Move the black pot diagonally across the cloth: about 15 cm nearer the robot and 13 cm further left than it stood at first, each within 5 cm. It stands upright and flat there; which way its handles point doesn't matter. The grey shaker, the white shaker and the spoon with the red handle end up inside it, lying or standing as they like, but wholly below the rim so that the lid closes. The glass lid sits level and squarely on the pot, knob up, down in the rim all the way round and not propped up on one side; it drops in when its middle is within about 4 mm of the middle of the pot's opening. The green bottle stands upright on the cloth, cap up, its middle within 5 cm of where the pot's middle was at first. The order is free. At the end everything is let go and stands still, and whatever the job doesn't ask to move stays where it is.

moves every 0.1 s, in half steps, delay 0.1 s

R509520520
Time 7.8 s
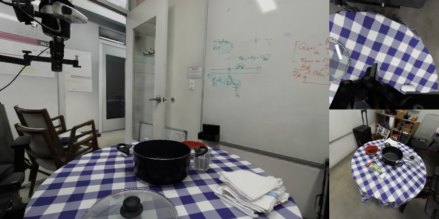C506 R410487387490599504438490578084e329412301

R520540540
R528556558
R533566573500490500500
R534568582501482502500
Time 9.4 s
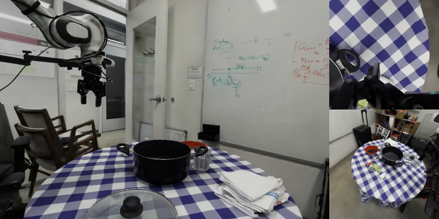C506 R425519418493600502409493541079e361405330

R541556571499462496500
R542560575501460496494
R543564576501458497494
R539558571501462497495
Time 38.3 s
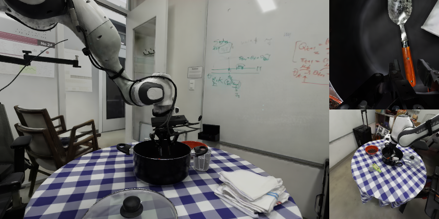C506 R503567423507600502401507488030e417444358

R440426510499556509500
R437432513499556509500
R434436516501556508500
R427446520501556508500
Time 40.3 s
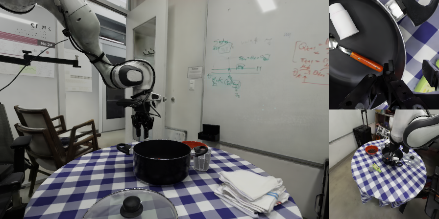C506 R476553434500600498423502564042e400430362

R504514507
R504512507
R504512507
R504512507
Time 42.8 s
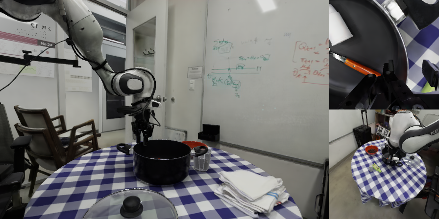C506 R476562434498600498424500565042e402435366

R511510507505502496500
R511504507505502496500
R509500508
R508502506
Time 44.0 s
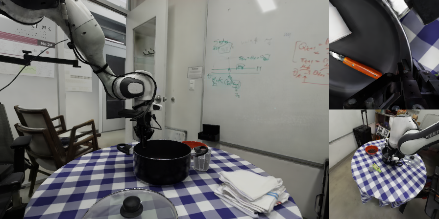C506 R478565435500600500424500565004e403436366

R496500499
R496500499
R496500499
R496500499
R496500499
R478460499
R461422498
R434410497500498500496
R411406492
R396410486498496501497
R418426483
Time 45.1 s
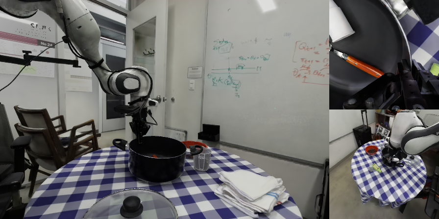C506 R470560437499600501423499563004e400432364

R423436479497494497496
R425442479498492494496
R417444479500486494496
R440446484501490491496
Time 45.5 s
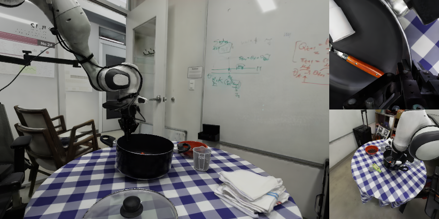C506 R457557436496600499420497560004e394426362

R436450486501486491496
R434452486501484491496
R425456485501480491496
R445456487501484491496
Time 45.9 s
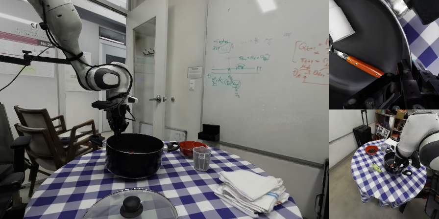C506 R445557435496600499416497555004e389422360

R441464488503484491496
R441470486503482491496
R434476486503482491496
R450472489503484491496
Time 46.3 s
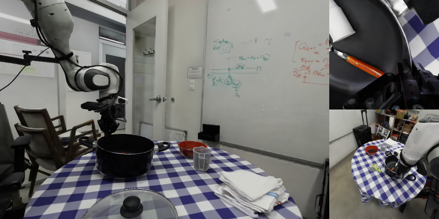C506 R434559435496600499413497548004e386419359

R461480492503490491496
R472488492504494492496
R478496492502498493496
R481500494502500493497
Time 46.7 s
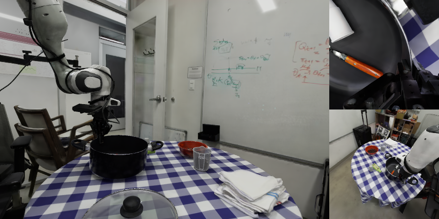C506 R427561434497600499410498543004e383418358

R482500496
R482500498
R485500499
R485502499
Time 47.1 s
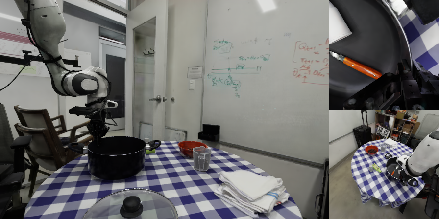C506 R424563433498600500409499541004e383418358

R487502500501506497497
R491506499499506498497
R494510500499506498497
R496508499499506498497
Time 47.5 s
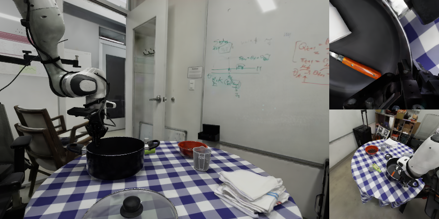C506 R423564433499600500409499541004e382418359

R496506499499506498496
R497504499499506498496
R497504499499506498496
R497504499499506498496
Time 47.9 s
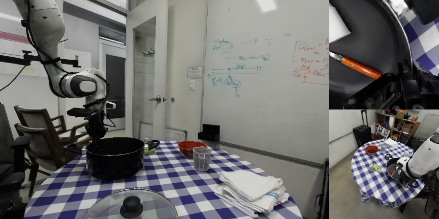C506 R423564433499600500409499541004e383419359

R497502499499506498496
hold
hold
R499502496
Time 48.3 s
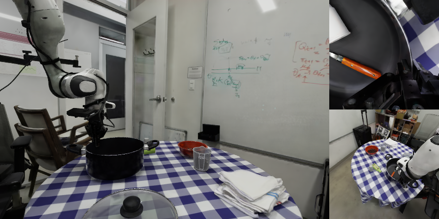C506 R422565434500600500410500543004e382419359

R501502496
R501502496
R501502496
R501502496
R501502496500500500536
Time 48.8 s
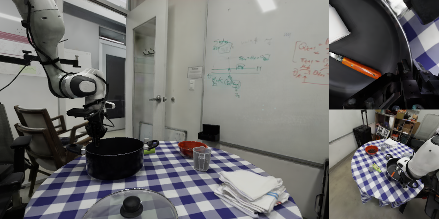C506 R422565434500600500410500544004e382419360

R501502496500500500536
R501502496500500500535
R505496503502498499525
R508492510502498499516
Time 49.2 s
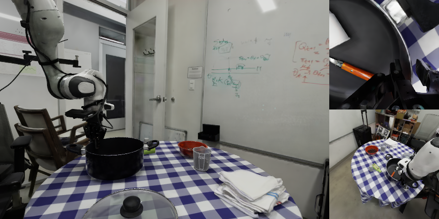C506 R421566432499600499410500544029e382419360

R508492510502498499507
R507492508
R507492508
R506492506
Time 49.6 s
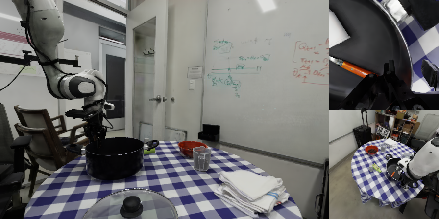C506 R422566432500600500410500544041e382419360

R503494503
hold
hold
R499500496
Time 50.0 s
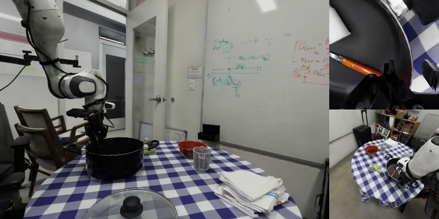C506 R422565434500600501410500544041e382419359

R502462506501490502500
R503424516503482501500
R518408542507472502506
R528404564511464503506
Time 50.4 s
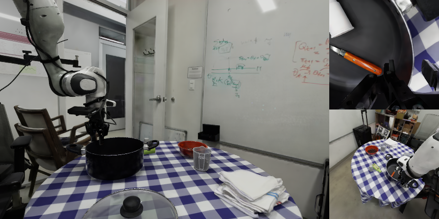C506 R424560435501600501408500538041e382418358

R541430573512460504508
R552458573510460505500
R548484562508466506500
R553502564508468506500
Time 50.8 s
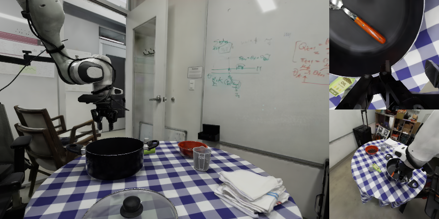C506 R431547444501600507402500519050e382416355

R558512571509466508500
R553516569509470508500
R560520573509468508507
R563522574509466508507
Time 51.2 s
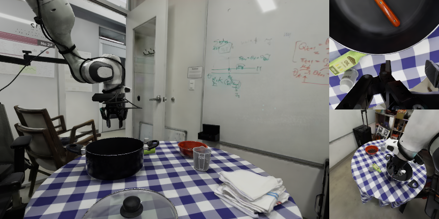C506 R440546451500599511400500502050e387420358

R558522571509470508506
R562526572511468507500
R567530574511468509500
R559530569511470509500
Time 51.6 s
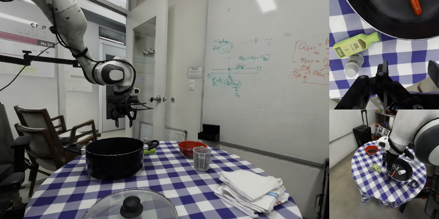C506 R450547458498599514401500485057e395426361

R566534571511468509508
R568538572511466509508
R561536568511470509506
R566542571513468508500
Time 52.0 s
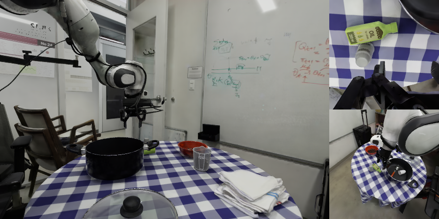C506 R460550464494598517405500468065e403435365

R563546569513468506500
R563546568513470506500
R544538555511480507500
R536542549508488506500
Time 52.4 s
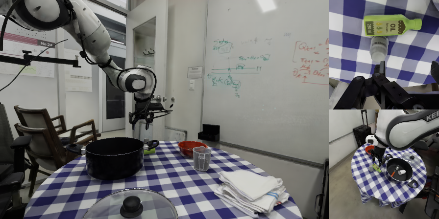C506 R469554471490598520411500454064e410445368

R527542542506494504500
R522540539504496505500
R518538536
R515536533
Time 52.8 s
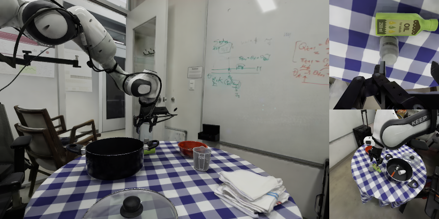C506 R473559474488597521413500450064e413453370

R512532530
R511530528
R511528526
R511528526502498499500
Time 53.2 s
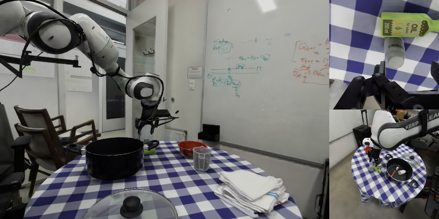C506 R475562476487597521414499450064e415459372

R510526522
R504522520
R503518516
R501514515
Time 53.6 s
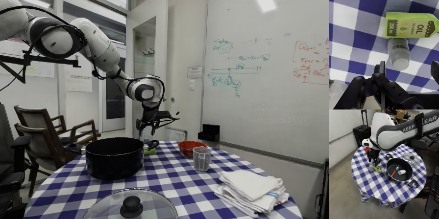C506 R476564477487597522414500449064e415462373

R501512515
R500512513
R499512511
R499510509
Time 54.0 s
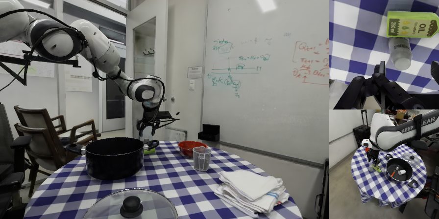C506 R477564478487597522414500449064e415463374

R499506504
hold
hold
R500494500
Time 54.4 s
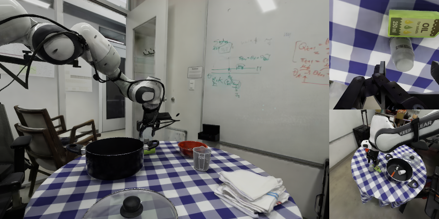C506 R477566479487597522414500449064e415465374

R499496498
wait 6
R497528503
R495558510
R496562512
